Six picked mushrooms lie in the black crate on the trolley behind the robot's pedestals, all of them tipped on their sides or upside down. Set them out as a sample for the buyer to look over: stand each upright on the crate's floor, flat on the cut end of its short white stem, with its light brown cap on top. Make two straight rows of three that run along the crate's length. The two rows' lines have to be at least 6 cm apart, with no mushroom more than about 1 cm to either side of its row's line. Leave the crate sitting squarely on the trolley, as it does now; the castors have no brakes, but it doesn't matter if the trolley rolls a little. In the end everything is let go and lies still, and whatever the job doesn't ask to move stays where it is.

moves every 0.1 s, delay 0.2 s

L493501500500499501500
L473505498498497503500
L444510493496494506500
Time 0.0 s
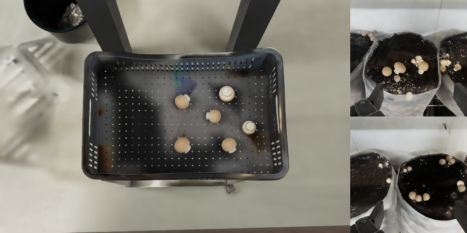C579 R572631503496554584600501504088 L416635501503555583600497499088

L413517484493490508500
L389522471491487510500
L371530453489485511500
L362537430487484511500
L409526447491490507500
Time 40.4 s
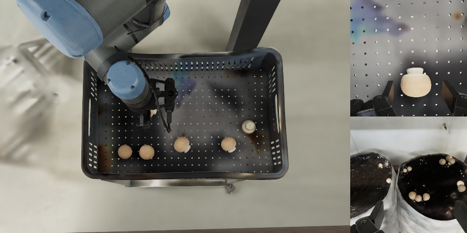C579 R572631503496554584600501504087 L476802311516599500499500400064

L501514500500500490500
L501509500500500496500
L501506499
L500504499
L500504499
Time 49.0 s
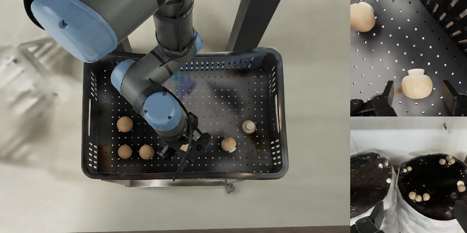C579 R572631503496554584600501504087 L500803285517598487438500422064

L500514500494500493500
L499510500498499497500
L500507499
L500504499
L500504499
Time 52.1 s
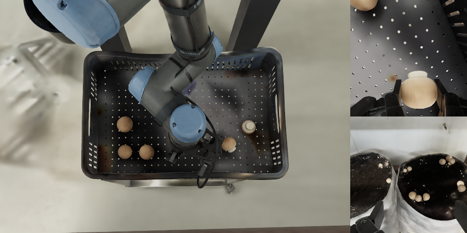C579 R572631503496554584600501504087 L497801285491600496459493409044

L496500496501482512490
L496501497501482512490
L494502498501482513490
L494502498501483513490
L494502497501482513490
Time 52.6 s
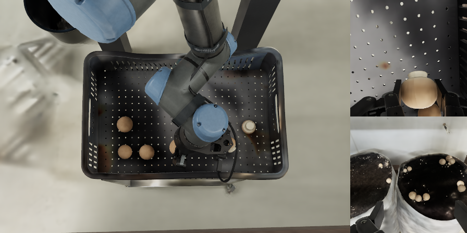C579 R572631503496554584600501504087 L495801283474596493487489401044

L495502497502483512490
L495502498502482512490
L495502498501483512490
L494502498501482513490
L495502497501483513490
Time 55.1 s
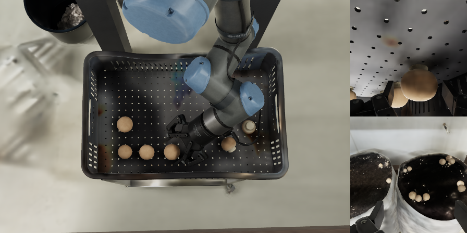C579 R572631503496554584600501504087 L490804280437569465551502414064

L502484500511500479500
L502483500510500481500
L502483500509500482500
L501483500505500490500
L500483500502500495500
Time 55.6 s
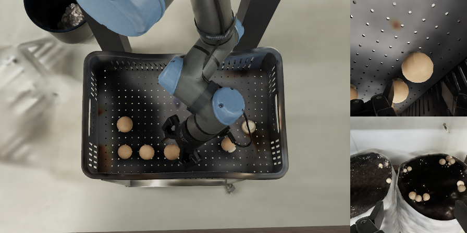C579 R572631503496554584600501504087 L490798280462590479551501414064

L500482500
L500482500
L500488500
L500495500
hold
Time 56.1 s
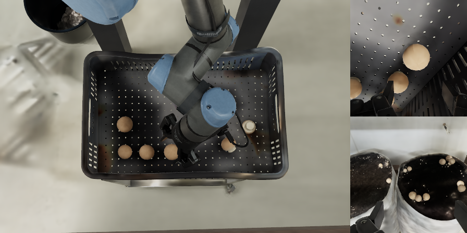C579 R572631503496554584600501504087 L490790280466592480551500414064

hold
L507502502501500499500
L524508506504500494500
L549516512508499487500
L572523520512498480500
L588523525514497476500
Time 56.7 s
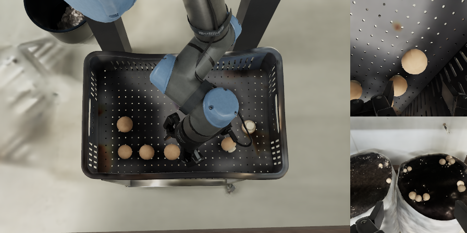C579 R572631503496554584600501504087 L498793282472595484551501414064

L595519530515496474500
L593512531515495475500
L583506531514495477500
L567501525511495481500
L542500517507497488500
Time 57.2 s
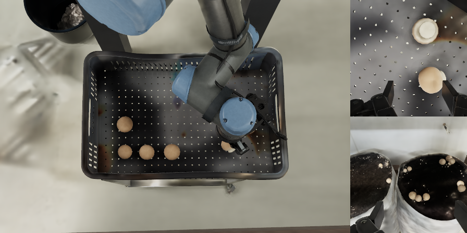C579 R572631503496554584600501504087 L538800295510599507556500417064

L519500508503498495500
L505501503
hold
hold
hold
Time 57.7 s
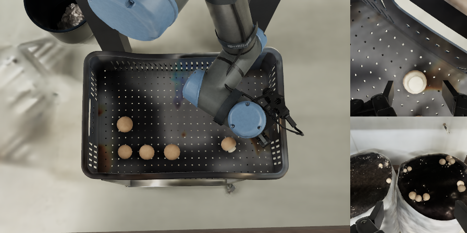C579 R572631503496554584600501504087 L548799300520597514559499419064

hold
L500506501504500493500
L501511501509500487500
L501515501512500482500
L502514501512500483500
L502514501511500482500
L502514501511500482500
L501515501508500487500
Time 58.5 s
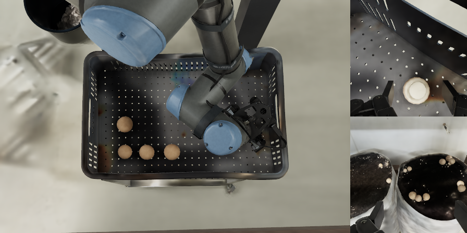C579 R572631503496554584600501504087 L549805301541586529559499419064

L500515500506500492500
L500512500502500497500
L499508499
L499504500
L500502500
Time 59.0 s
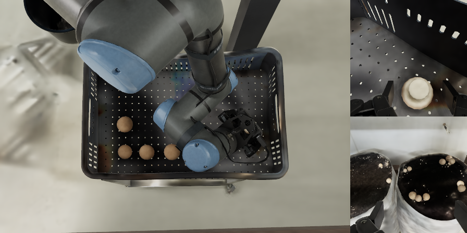C579 R572631503496554584600501504087 L549811301552578535558498419064

L500501500500500500460
L500500500500500500460
L500500500500500500460
L500499500500500500460
L500499500500500500461
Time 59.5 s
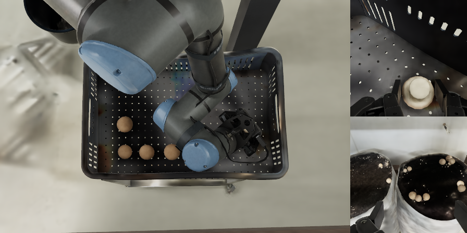C579 R572631503496554584600501504087 L549811301552578536558498419039

L500499500500500500462
L500494500500500500463
L500488500500500500463
L500483499496500506490
L500483498491500513490
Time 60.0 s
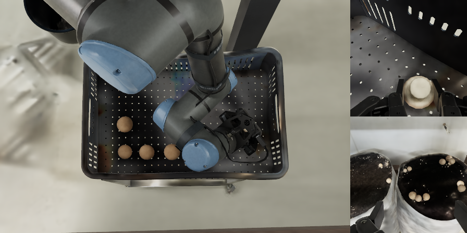C579 R572631503496554584600501504087 L549810301552578536558498419037

L499483499487500519490
L499483499487500520490
L499482499487500519490
L500482498487500519490
L500488499492500512490
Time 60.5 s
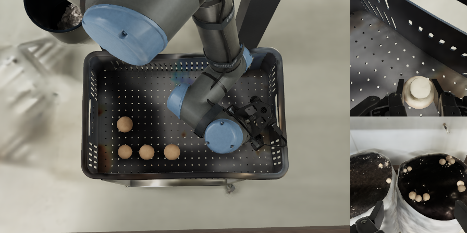C579 R572631503496554584600501504087 L548803301530593521559499419037

L501494499497501505490
hold
hold
hold
hold
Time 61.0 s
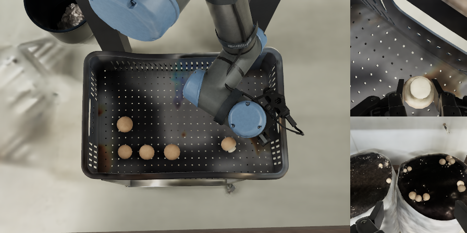C579 R572631503496554584600501504087 L548800300520597514558500419037

L492501501500502503490
L471504504500508509490
L439507509499516519490
L411505514497523527490
L391499517495527532490
L382491520492528534490
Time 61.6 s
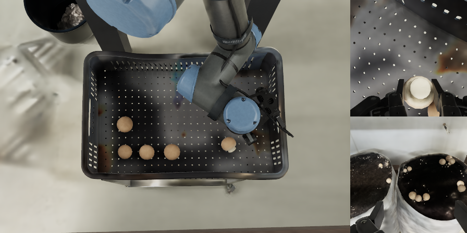C579 R572631503496554584600501504087 L530802303503599511543508410037

L382483520489526533490
L392478518487522530490
L414477515488516523490
L445483509492510515490
L476491504497504506490
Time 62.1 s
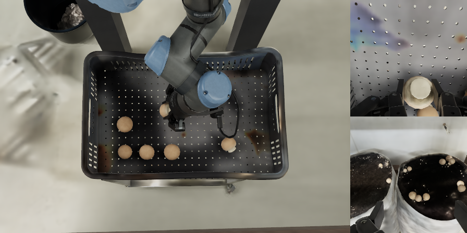C579 R572631503496554584600501504087 L480795310458591502503503400037

L495497501
hold
hold
hold
L499504500500500508490
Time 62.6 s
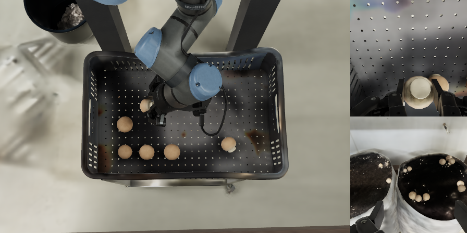C579 R572631503496554584600501504087 L474793311453588501499500400037

L499509500500500516490
L499514500500500522490
L498514501500499522490
L498514501500499521490
L498514500500500521490
L498514500500500521490
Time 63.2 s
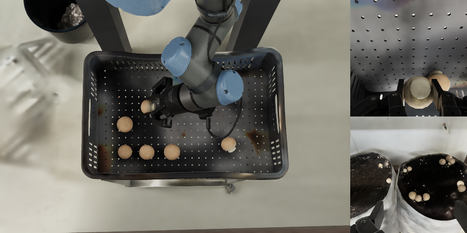C579 R572631503496554584600501504087 L474798311430571500500500400037

L498514500501500522490
L499515501501500517490
L500515500500500512490
L499512501500500505490
L499508500
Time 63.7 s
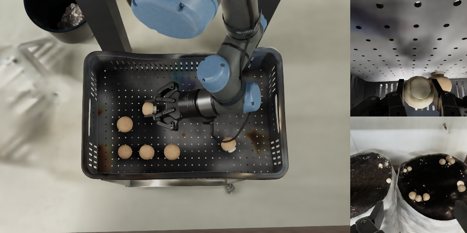C579 R572631503496554584600501504087 L473804311413549501499500400037

L499505500
L499504500
L499502500500500500527
L499501500500500500527
L499501500500500500527
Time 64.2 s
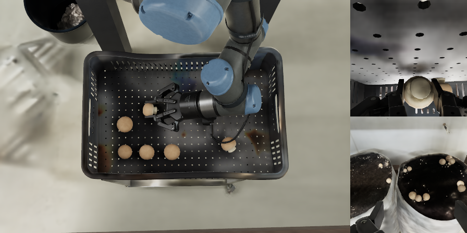C579 R572631503496554584600501504087 L473806311412548500499500400037

L499500500500500500519
L499495500500500500507
L499490500
L501489500500500493500
L502491500500499485500
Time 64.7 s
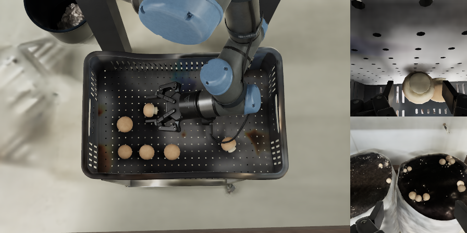C579 R572631503496554584600501504087 L473805311412548500499500400064

L502494500500499479500
L502494499500499478500
L502494499500500478500
L502494499500500478500
L503494499500500478500
